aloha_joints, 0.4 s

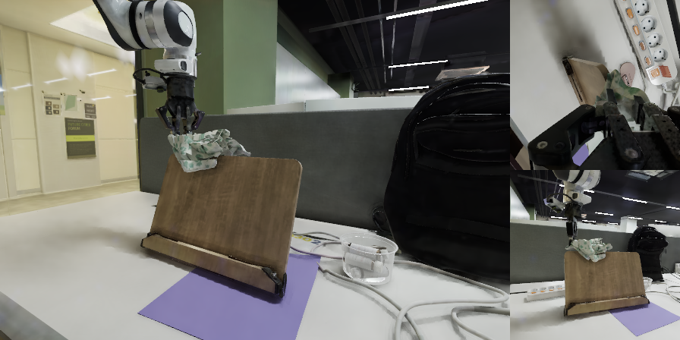R joints 12 19 5 -99 -2 118 131, 622 182 290, 0 1 -100, 91 -41 0, 22. Camera 85 -328 298, 88 45 -12, 46 -89 2
[0.201, 0.331, 0.092, -1.721, -0.028, 2.061, 2.290, 0.25]

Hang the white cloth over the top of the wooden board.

[0.203, 0.339, 0.091, -1.720, -0.029, 2.065, 2.297, 0.00]
